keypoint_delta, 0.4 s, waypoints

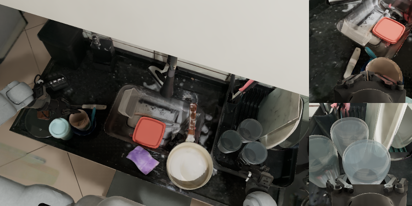R 419 1089 190, 23 70 67, 95 0 -32, 89. L -348 1077 391, 57 82 9, 27 -9 -96, 5. Camera 1164, 0 93 37, 100 0 0

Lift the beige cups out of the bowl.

R496486488494498502503499500 L500500500498500505501499495
